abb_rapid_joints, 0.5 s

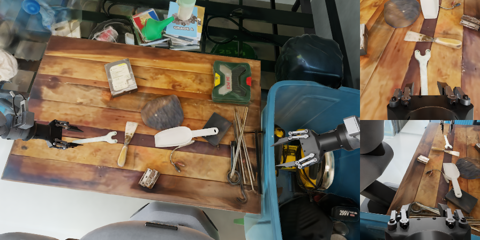R joints -93 -15 50 96 54 13 -86, 330 -291 207, -18 68 -71, 97 25 0, 57. L joints 66 11 1 -99 -46 -8 48, 346 357 46, 15 -58 -80, -97 -24 0, 50. Camera 136 -32 946, 34 4 -94, 13 -99 0
T_ROB_R: MoveAbsJ [-93.0,-14.6,49.8,95.5,54.4,13.3,-86.2], vmax, fine, tool0;
T_ROB_R: g_MoveTo 57.4;
T_ROB_L: MoveAbsJ [65.6,10.7,0.5,-98.8,-45.9,-8.3,48.2], vmax, fine, tool0;
T_ROB_L: g_MoveTo 49.6;

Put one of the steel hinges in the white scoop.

T_ROB_R: g_MoveTo 58.1;
T_ROB_L: MoveAbsJ [79.9,16.9,-25.8,-121.5,-39.1,14.5,47.7], vmax, fine, tool0;
T_ROB_L: g_MoveTo 81.1;
